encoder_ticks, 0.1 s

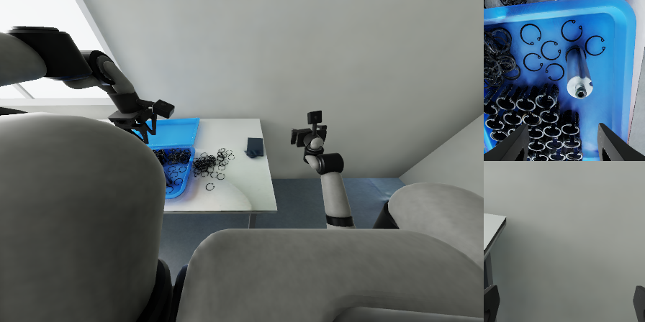R joints 13 12 0 -141 -2 41 -2, 592 -210 149, 99 -1 -11, 1 -99 16, 89. L joints -51 100 -32 -125 10 15 -86, 421 358 231, 2 0 -100, -100 3 -1, 45. Torso joints 478. Base. Camera 64 59 477, 71 1 -71, 0 -100 -1
2201,2183,2053,446,2024,2515,2028,89,1470,3185,1687,627,2157,2216,1073,45,478,0,0,2048

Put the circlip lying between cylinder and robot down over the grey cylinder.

2201,2183,2053,446,2024,2515,2028,89,1470,3185,1687,627,2157,2215,1073,46,478,10,-1,2048
